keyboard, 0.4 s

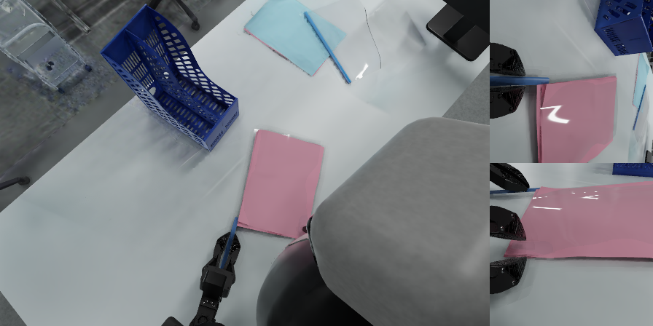R 190 842 -15, -69 71 14, 70 70 -13, 23. L -40 836 -35, 24 57 79, 96 0 -29, 12. Camera 860, 0 98 22, 100 0 0

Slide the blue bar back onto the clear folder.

R> x1 L> d8 s1 x12
